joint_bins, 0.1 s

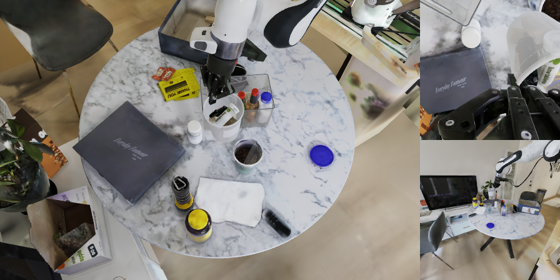R joints -2 45 -2 -64 7 128 0, 839 -31 301, 29 5 -95, 10 99 9, 5. Camera 1200 360 1094, -30 -33 -89, -74 67 0

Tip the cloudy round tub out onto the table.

128 122 128 120 130 124 136 1
